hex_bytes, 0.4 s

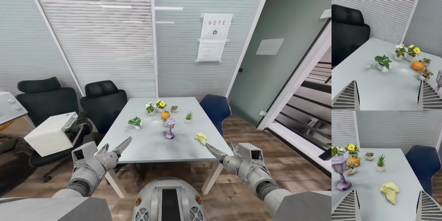R 281 424 331, 0 38 92, 100 -1 1, 119. L -246 405 334, -3 34 94, 95 -28 13, 119. Base. Camera 632, 0 53 85, 100 0 0

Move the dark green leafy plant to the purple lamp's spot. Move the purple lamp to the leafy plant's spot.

8008008008008008000218008008008008008000268FE7F8800
